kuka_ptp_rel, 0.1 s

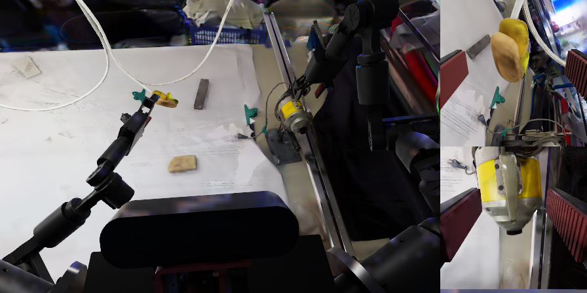R joints -46 60 112 -95 30 127 11, 621 -367 385, 33 1 -95, 3 -100 0, 59. L joints 65 94 -59 -110 35 66 -116, 601 173 390, 93 -24 -27, 13 -46 88, 85. Camera -126 -12 1054, 63 -4 -78, -7 -100 -1

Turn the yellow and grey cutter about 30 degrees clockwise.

R: PTP_REL {A1 0.65, A2 -0.22, A3 0.01, A4 -0.12, A5 0.09, A6 0.91, A7 0.08}
R: GRIP(60.3)
L: GRIP(85.5)
